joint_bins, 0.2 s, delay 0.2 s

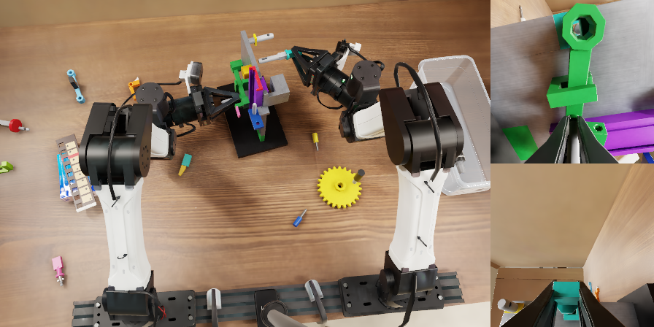R joints 3 132 60 71 -38 88, 528 -110 120, 75 66 -1, 0 -1 -100, 18. L joints -6 137 61 78 73 -81, 435 42 100, 20 -98 1, -18 -2 98, 8. Camera -41 47 891, 37 -2 -93, -8 -100 -1

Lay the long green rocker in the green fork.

128 128 128 127 128 128 0 128 128 128 128 128 128 16
